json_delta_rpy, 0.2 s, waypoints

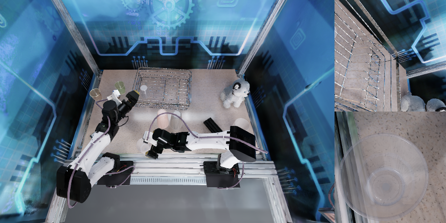R 104 100 114, 18 68 -71, 97 -25 0, 92. L 325 188 253, 88 -44 -19, -5 -48 88, 93. Camera -170 1 957, 50 1 -87, 1 -100 0

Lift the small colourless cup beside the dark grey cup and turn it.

{"right": {"position": {"x": 5.9, "y": 36.5, "z": -26.4}, "rotation": {"roll": 0.8, "pitch": 0.1, "yaw": 0.0}, "grip": 1.00}, "left": {"position": {"x": 0.1, "y": 0.0, "z": -0.3}, "rotation": {"roll": 0.4, "pitch": 0.3, "yaw": -0.5}}}
